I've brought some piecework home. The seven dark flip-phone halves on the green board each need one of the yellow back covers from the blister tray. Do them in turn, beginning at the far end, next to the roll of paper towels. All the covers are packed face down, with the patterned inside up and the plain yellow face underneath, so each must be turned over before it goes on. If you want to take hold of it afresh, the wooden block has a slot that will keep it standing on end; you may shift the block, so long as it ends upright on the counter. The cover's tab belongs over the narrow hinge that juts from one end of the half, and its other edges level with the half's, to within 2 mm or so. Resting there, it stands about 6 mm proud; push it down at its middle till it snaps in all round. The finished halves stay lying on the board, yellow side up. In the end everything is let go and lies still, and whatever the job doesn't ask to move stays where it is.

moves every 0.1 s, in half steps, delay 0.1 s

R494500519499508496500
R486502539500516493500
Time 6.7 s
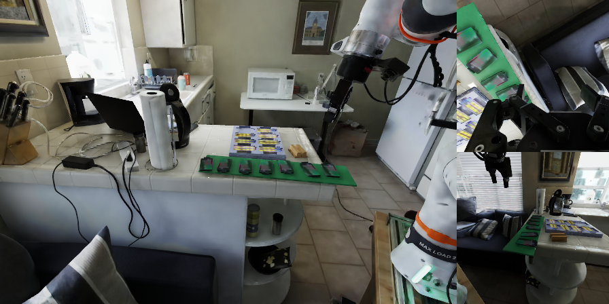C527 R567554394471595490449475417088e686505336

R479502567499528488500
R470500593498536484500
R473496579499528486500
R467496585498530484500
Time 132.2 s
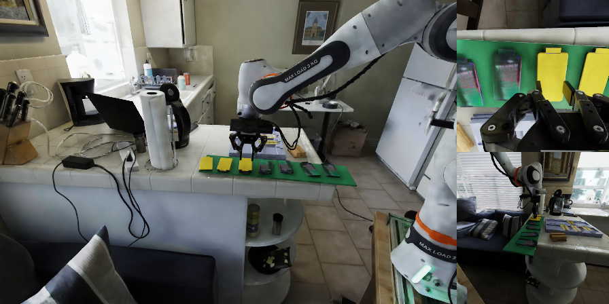C527 R517605438498600504401498513040e613496376

R490512490494498495471
R493514490495500496480
R494514495495502496490
R495508496
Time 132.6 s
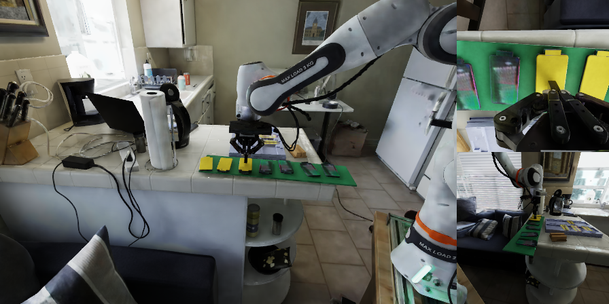C527 R516607437499600501401499512001e612497377

R494510499
R494510499
R494514499
R496520498
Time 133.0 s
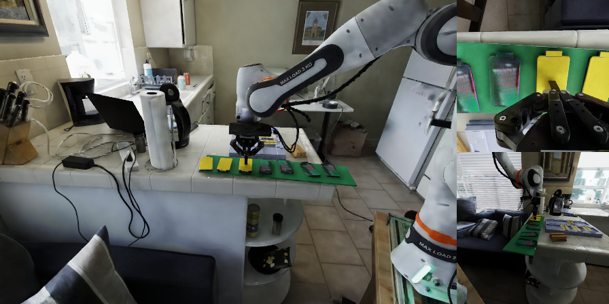C527 R517608437499600500401499512000e611497378

R498522497498500497500
R499524496
R501524494496500495500
R501528494
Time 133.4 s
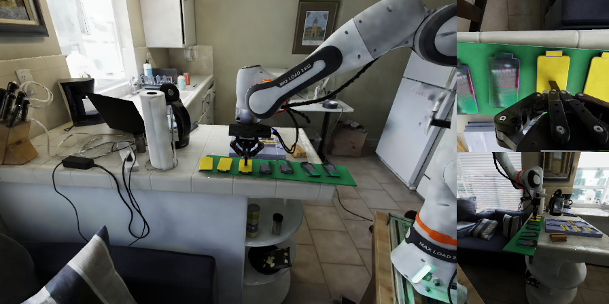C527 R517609437500600500401500512000e610498378

R503534493496500495500
R504538492495500494500
R504542492495502494500
R506548491495502494500
R509552491496502491500
R509556491496502491500
R500500500500500500500
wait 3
R500486500500504500500
R500470500500508500500
R501448509497520500540
R502428516496534501540
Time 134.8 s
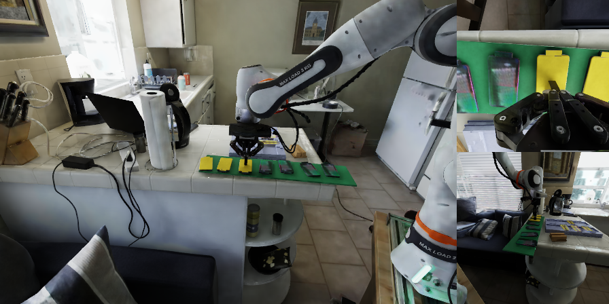C527 R517609437499600500401499512000e610498378

R508428541493546500540
R511438563492554499540
R511460553492544499540
R508478563490544497532
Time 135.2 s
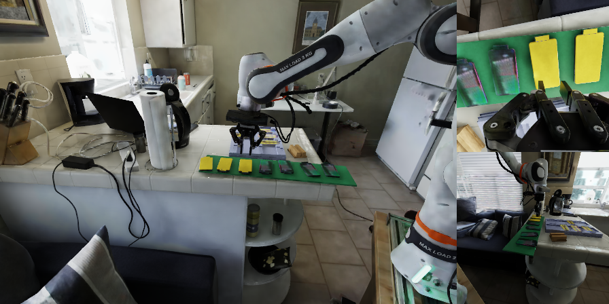C527 R517601443497600499404497528031e612497379

R503490569489548498523
R498496556490540497514
R496498567492542499505
R495500572490548500500
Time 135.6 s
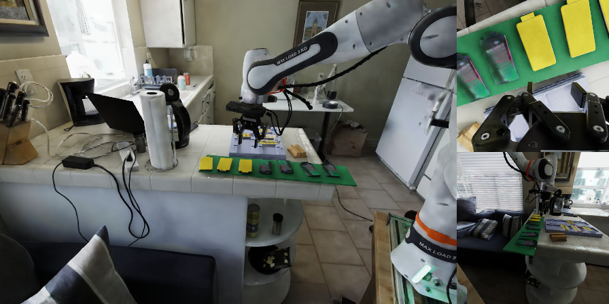C527 R519598454494600496413497548064e611499383

R495498555490538500500
R498496566488542501500
R498496573487546502500
R496494557490538500500
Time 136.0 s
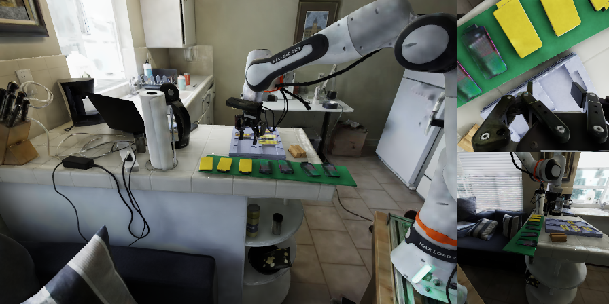C527 R520599463491599494422497562064e609501386

R497496564490542503500
R494498571488546504500
R494496553490536503500
R497498564487540507500
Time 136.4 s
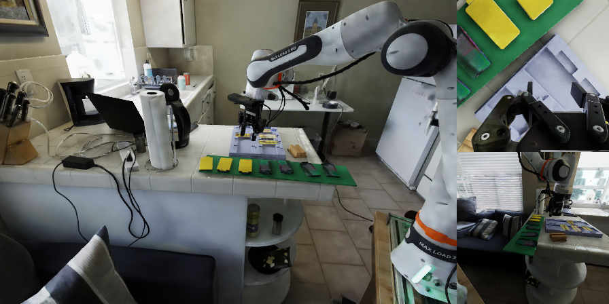C527 R521599474485598492437497578064e607505392

R496498570486544508500
R495496582485552513500
R497496591486554515500
R496498594487554519500
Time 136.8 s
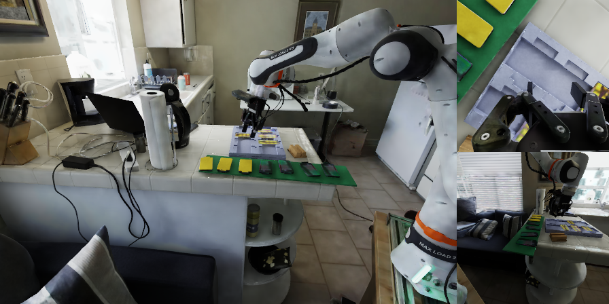C527 R522599484477597490452498588064e606507396

R492500595488554521500
R489504591489552523500
R488504583492548523500
R487502561493536517500
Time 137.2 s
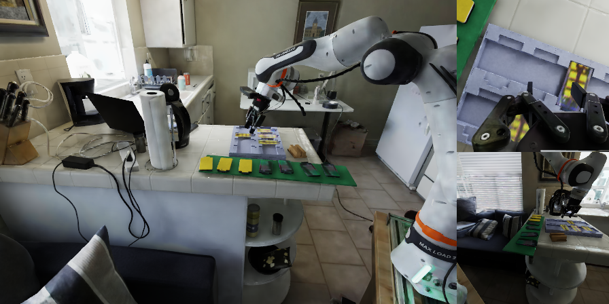C527 R524600499462592493478499598064e606511403

R485504548494532516500
R482504540494528516500
R481504536494526516500
R485506528495524513500
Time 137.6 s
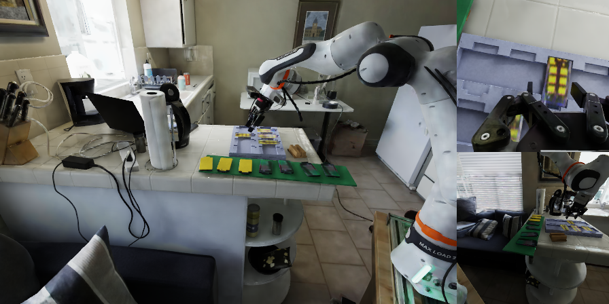C527 R524601508453588498493498600064e607513406

R487504519495520511500
R486508508494516509500
R487510499494516509500
R487514495495516511500
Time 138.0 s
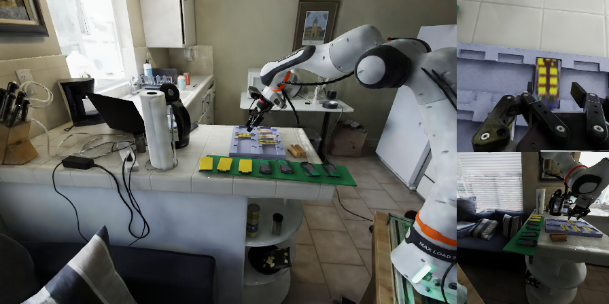C527 R523603512447585502501499600064e607514407

R489516491497514510500
R490514490497512510500
R492508489497508507500
R493500487498504504500
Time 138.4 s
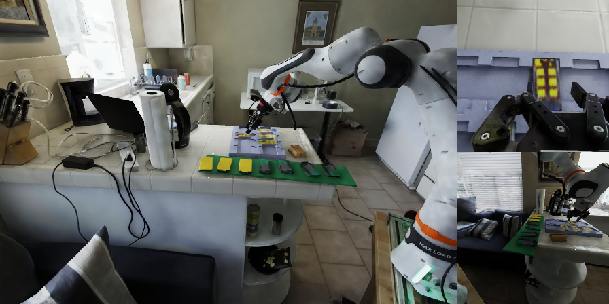C527 R523605513444583505508499600064e607515407

R493494487
R493492487
R493490487
R493490487
R493492487
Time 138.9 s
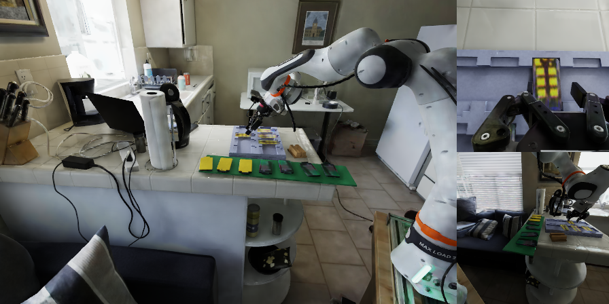C527 R523607512444582505509500600064e607515407

R497492490
R500494493
R502496496
hold
